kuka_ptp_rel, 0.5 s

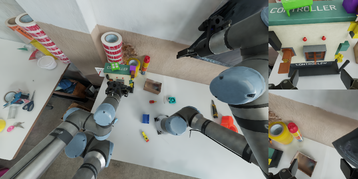R joints -71 -53 -111 -78 81 15, 374 -363 425, 49 0 -87, 1 -100 1, 87. L joints -118 -65 -149 -13 98 -9, 313 36 210, 67 -19 -71, -27 -96 0, 87. Camera 69 6 762, 37 -13 -92, -15 -99 7

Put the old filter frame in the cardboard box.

L: PTP_REL {A1 0.04, A2 -0.12, A3 -0.29, A4 0.64, A5 -0.21, A6 -0.02}
L: GRIP(87.3)
